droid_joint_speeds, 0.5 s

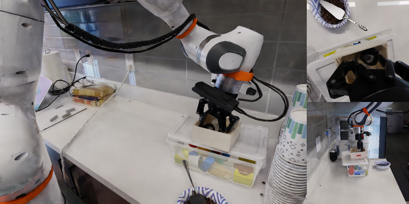R joints -13 18 -6 -118 16 123 -23, 524 -116 160, -14 24 -96, 11 97 23, 66. Camera -28 -399 552, 65 64 -41, 68 -73 -8

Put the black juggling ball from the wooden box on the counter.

[0.00, 0.00, 0.00, 0.00, 0.00, 0.00, 0.00, 0.26]
